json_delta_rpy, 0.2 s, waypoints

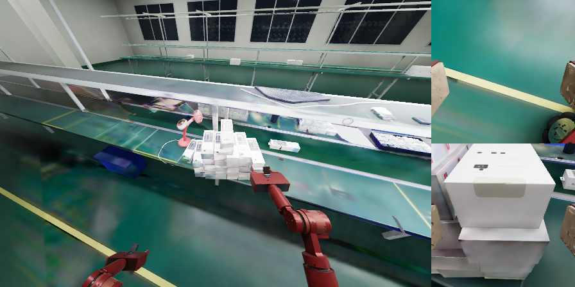R 731 -229 149, 94 2 -35, 2 -100 0, 74. L 437 405 -203, 35 0 -94, -1 -100 -1, 74. Base. Camera 357 0 666, 74 0 -68, 0 -100 0

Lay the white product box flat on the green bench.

{"right": {"position": {"x": 8.6, "y": 0.6, "z": 0.2}, "rotation": {"roll": 0.7, "pitch": -0.2, "yaw": -0.1}}}
